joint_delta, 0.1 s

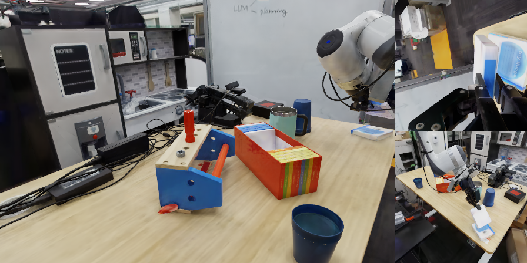R joints -23 31 -7 -126 -81 131 57, 382 -409 129, -27 -76 -60, 17 57 -80, 15. Camera 302 567 360, 61 -70 -36, -76 -64 -5

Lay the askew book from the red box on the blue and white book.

R516618482585467462574485
